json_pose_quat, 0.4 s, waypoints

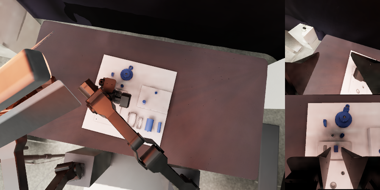R 374 129 56, 41 -4 -91, -12 -99 -1, 26. L 352 362 302, 75 23 -63, 31 -95 2, 85. Camera 221 -38 965, 17 3 -98, 13 -99 -1
{"right": {"position": [0.374, 0.129, 0.056], "rotation": [0.009, 0.976, -0.057, 0.212], "gripper": 0.026}, "left": {"position": [0.352, 0.362, 0.302], "rotation": [0.059, -0.890, -0.144, -0.428], "gripper": 0.085}}

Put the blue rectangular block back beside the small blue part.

{"right": {"position": [0.376, 0.130, 0.031], "rotation": [0.013, 0.974, -0.061, 0.219], "gripper": 0.027}, "left": {"gripper": 0.086}}
